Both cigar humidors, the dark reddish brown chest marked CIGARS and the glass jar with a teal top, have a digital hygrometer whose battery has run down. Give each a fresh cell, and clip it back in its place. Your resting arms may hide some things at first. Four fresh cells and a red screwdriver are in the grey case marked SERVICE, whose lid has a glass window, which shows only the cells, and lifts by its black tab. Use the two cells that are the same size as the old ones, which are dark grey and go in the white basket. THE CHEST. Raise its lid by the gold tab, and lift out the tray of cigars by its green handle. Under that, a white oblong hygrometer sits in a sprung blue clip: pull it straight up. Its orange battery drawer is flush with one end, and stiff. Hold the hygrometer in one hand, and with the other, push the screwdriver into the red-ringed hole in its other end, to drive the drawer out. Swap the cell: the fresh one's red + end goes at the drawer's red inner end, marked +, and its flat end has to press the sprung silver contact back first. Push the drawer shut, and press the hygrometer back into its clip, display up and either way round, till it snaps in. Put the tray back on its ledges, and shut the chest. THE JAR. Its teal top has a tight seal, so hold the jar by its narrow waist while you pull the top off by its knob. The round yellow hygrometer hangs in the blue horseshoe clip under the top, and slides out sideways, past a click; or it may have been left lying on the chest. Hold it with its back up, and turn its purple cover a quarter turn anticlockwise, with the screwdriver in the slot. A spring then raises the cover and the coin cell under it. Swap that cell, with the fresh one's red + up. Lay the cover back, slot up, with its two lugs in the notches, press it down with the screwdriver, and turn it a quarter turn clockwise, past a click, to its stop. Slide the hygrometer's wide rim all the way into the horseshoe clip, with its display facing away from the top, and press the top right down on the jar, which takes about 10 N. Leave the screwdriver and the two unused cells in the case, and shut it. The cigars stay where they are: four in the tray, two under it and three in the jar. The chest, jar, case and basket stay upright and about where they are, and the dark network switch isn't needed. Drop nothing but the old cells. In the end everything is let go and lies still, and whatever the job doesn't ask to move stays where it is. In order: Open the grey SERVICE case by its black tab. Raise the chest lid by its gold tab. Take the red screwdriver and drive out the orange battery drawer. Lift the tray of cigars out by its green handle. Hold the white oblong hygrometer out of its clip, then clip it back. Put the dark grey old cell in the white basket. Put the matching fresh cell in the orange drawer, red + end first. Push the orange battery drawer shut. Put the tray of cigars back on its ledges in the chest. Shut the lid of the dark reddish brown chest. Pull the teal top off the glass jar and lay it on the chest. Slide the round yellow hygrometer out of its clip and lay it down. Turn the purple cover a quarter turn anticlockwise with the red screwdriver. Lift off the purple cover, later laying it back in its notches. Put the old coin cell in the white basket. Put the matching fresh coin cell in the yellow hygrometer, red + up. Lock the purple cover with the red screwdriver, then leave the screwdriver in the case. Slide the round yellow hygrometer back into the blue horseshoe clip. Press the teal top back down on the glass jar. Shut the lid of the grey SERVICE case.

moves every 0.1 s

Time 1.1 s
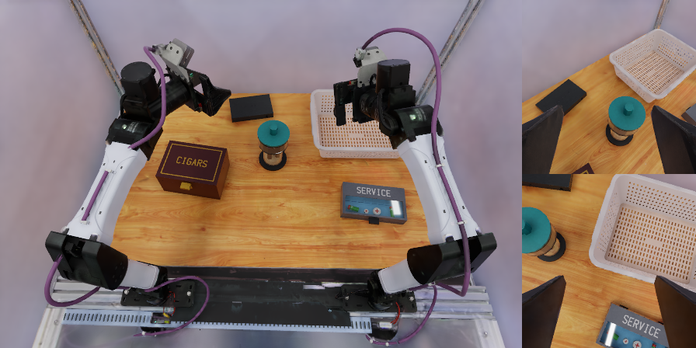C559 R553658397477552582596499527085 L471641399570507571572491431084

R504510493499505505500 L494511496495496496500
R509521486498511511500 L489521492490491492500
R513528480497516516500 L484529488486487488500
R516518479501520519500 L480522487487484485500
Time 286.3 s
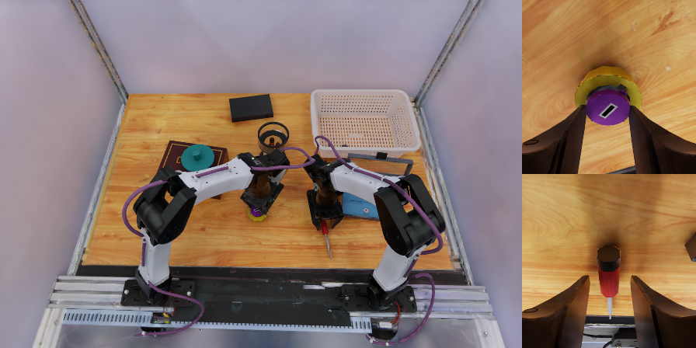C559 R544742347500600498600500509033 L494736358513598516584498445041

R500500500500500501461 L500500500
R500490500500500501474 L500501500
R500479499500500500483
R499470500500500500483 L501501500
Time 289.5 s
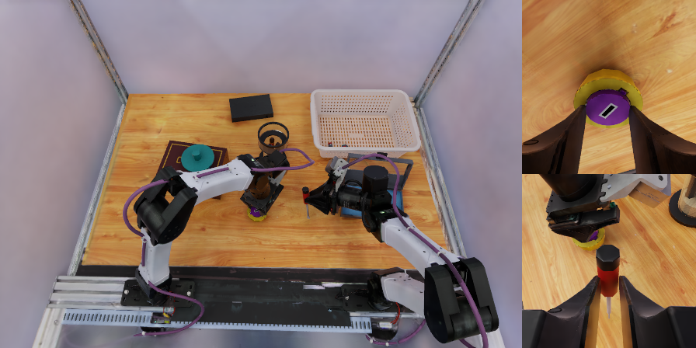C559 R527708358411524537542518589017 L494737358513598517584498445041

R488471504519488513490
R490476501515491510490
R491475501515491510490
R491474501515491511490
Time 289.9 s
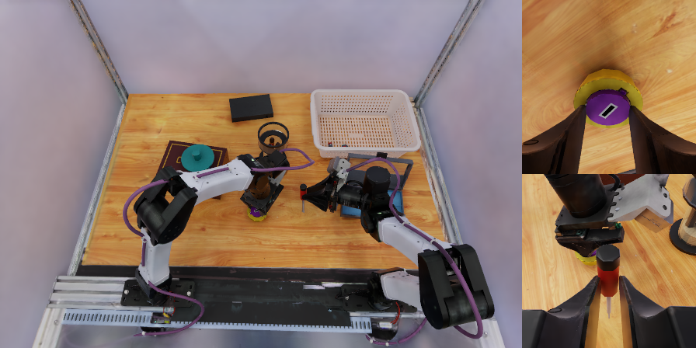C559 R524705359406513533534512593017 L494737358513598517584498445041

R491475501515490512490
R493479500512492509490
R495478499511494507490
R497478498510496505490
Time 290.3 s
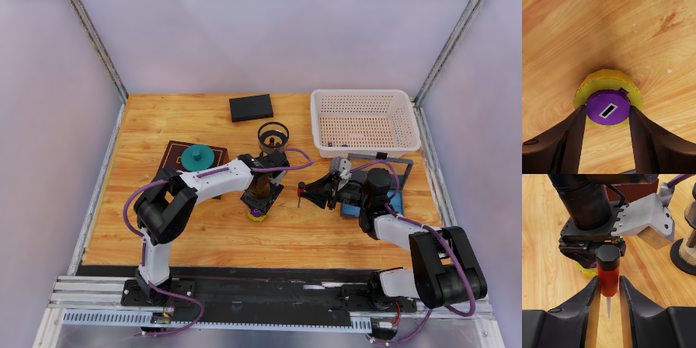C559 R523704359404505528529509595017 L494737358513598517584498445041

R498483498507497504490
R499488498505498503490
R499491498504498502490
R499493499
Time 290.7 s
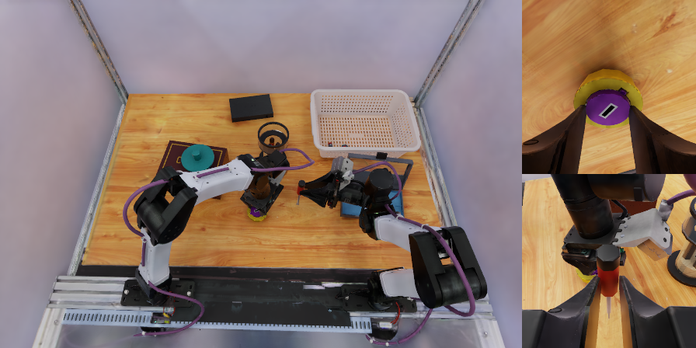C559 R523700359404501527527504596017 L494737358513598517584498445041

R499496499
R500498500
hold
hold
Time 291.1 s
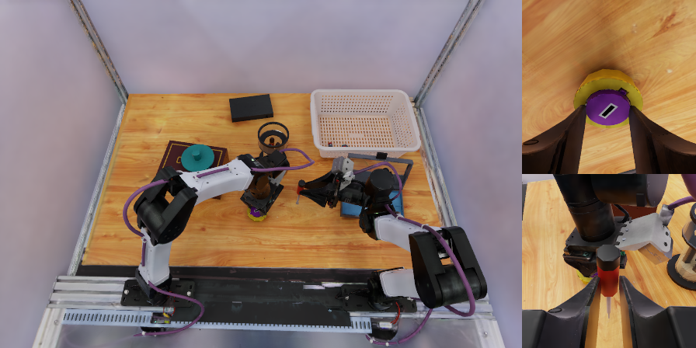C559 R522699359403500526526503597017 L494737358513598517584498445041

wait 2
L500500500500500500514
L500500500500500500510
L500500500500500500509
hold
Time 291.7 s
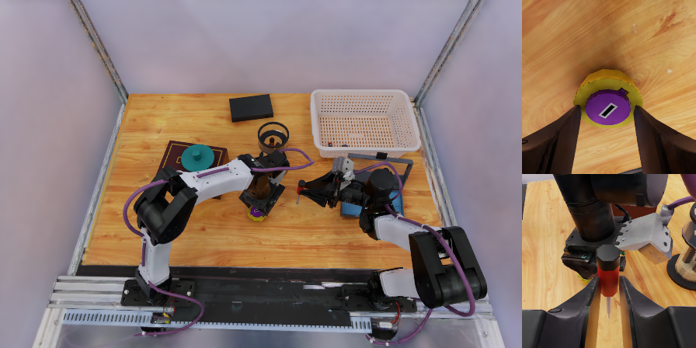C559 R522699359403500526526503597017 L494737358513598517584498445051

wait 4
L501494500
L500488500
L500483500501500498500
L499480500503501497500
L498480499506503493500
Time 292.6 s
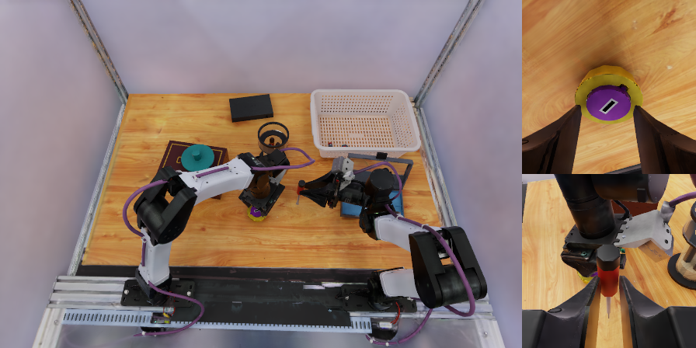C559 R523699359403500526526503597017 L494735358513598516583498445050

L497478499509506489500
L496480498513508484535
L498483500515510480535
L501486504517511478525
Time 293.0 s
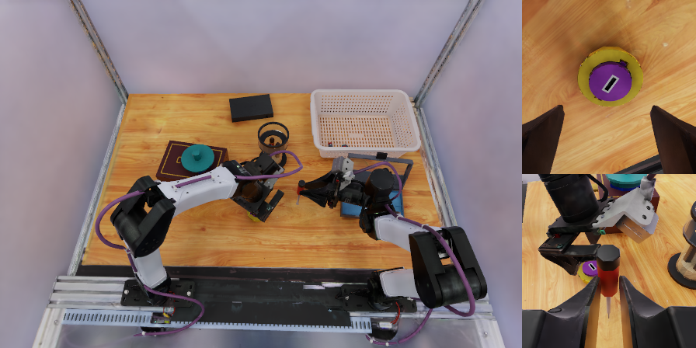C559 R523700359403500526526503597017 L490732355524594523578495438084

L505486508518512476500
L509484511519512475500
L511483511520513474500
L511481512520513474500
